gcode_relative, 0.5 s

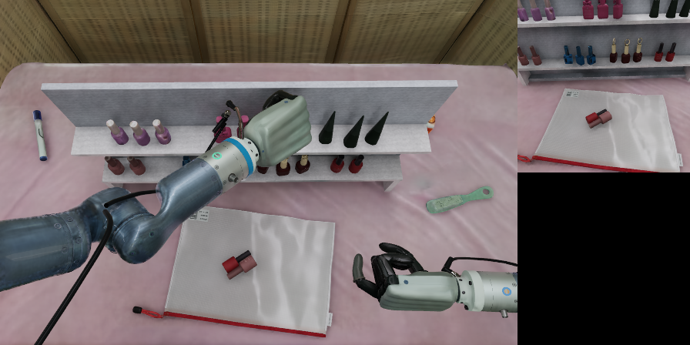R 334 -219 201, 55 30 -78, -45 89 3, 37, tips -29 93 116, -47 128 135, -43 80 86, -55 81 70, -70 83 57. L 532 -39 286, 49 16 -86, 34 -94 2, 13, tips 4 96 113, 22 113 137, 25 80 89, 38 82 73, 54 83 61. Camera 222 -27 857, 36 1 -93, 2 -100 0

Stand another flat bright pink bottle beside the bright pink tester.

T1 G91 G1 X-0.2 Y-0.6 Z-0.2 A3.6 B7.5 C-4.0 S22.9
T1 M100 (thumb) 0.7 0.8 -1.4
T1 M100 (index) 0.0 -7.1 -1.4
T2 G91 G1 X-0.9 Y-0.6 Z0.5 A0.3 B-0.1 C0.0 S29.7
T2 M100 (thumb) 0.5 -0.7 1.8
T2 M100 (index) 0.2 4.7 1.6
